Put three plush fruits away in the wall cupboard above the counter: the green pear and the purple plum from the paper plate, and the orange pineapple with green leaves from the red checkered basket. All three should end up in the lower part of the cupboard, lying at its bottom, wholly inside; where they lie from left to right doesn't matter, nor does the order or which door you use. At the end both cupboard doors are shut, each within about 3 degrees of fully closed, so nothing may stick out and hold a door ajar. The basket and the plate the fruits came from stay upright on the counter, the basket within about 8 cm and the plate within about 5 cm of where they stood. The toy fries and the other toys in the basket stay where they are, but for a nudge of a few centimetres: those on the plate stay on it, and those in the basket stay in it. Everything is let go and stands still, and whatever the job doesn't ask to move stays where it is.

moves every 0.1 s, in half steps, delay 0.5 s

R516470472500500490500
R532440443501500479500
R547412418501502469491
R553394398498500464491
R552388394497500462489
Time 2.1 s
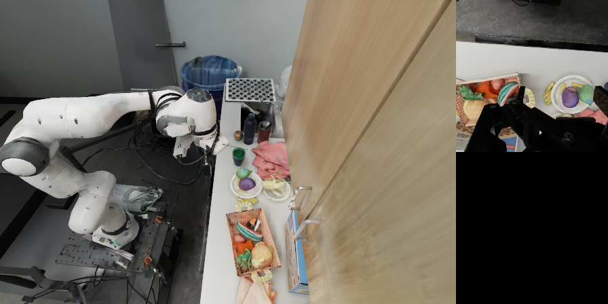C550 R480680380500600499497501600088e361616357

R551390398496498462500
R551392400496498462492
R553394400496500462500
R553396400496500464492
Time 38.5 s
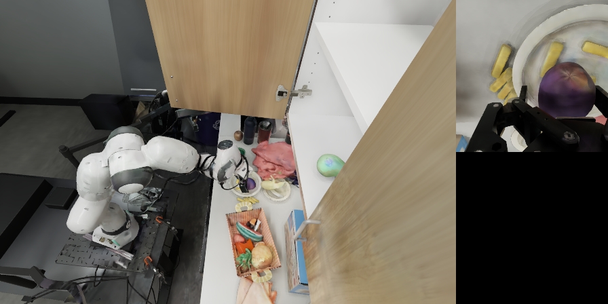C550 R525759409532595498502501600084e422636356

R503504503502500500460
R498504502500500500460
R498504500500500500460
R496480499
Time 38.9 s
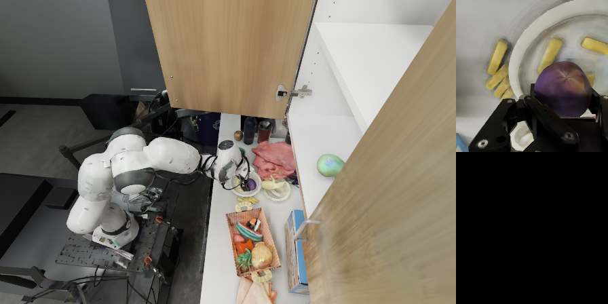C550 R527760410533594499501501600060e423637356

R496458499
R490428492
R482404484
R473398469
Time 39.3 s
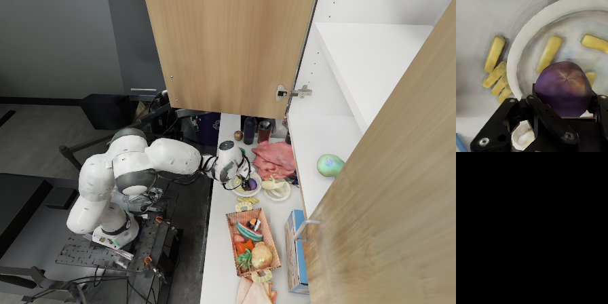C550 R528760410534594500501500600058e424638356

R464406459495498505490
R458428458495498505460
R455448463495498507460
R458470470495496507466
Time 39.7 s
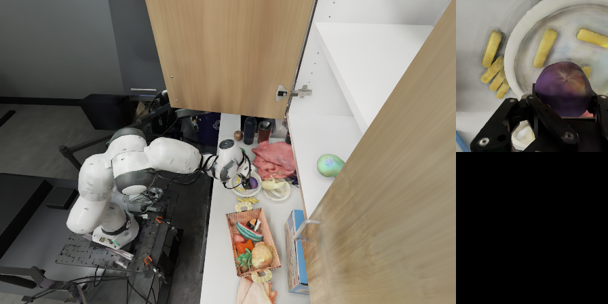C550 R530756411535594501501499600058e422637356

R462482478495496507476
R465488483495496507486
R468488485495496505495
R470488486497496505500
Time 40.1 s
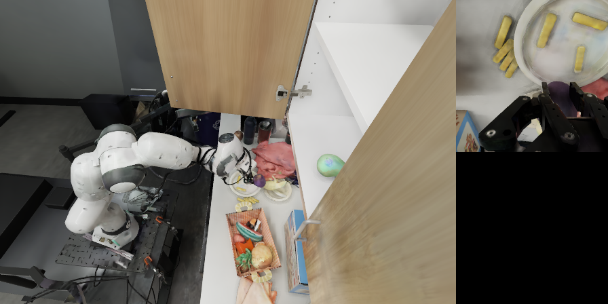C550 R530744409536593501502498600029e417632355

R472486486497496505500
R476486485497498505500
R483488489
R490494494
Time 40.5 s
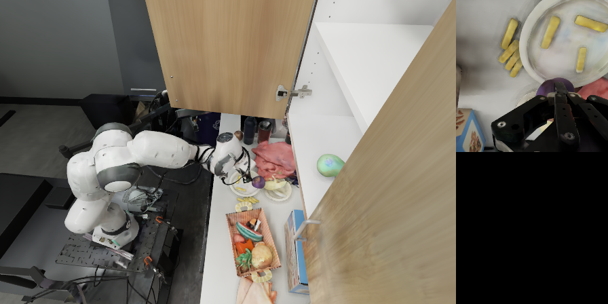C550 R528743407536593501502498600000e414630354

R496500499
hold
R504504501
R505502503
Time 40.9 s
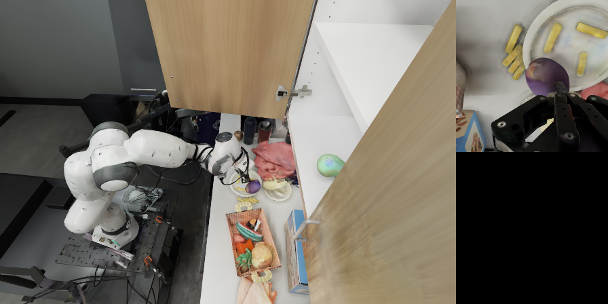C550 R526742406534594500501499600000e412629354

R507502503
R505502505
R505502505
R505502505
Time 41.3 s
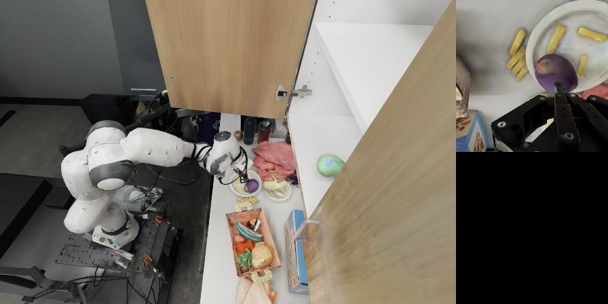C550 R524741405533594500501500600000e410628354

R505502505
R505502505
R505502505
R505502503
R505500503
R505500503
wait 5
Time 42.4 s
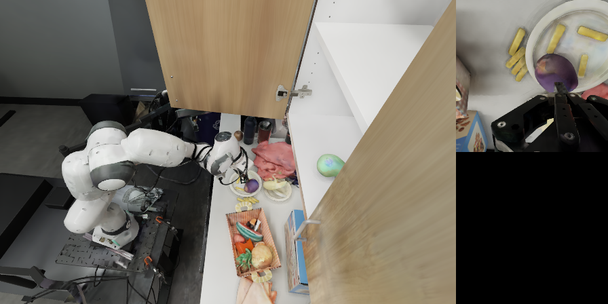C550 R525741405533594500501500600000e411628354

R500500500500490500514
R502498498500480500511
R503498497500470500526
R505498495500462500517
R506498492502458500531
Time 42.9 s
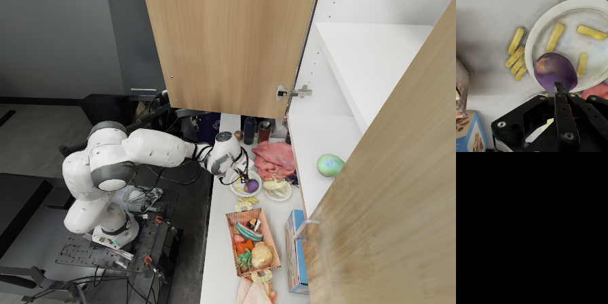C550 R525741406533594500501499600000e411628354

R505500493502458500522
R505500493502458500529
R505500495502456500520
R503500497502458500530
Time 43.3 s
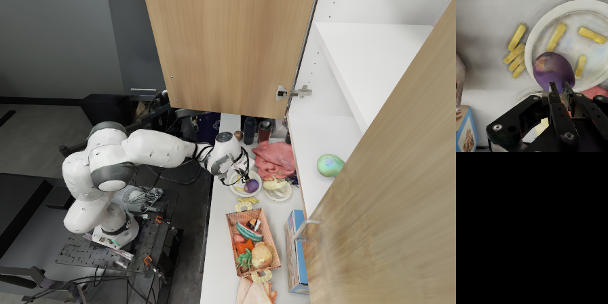C550 R525741406533594503491501600017e412628353

R505498497503458497525
R506498499503464497526
R506498499504468499517
R506498499502476500512
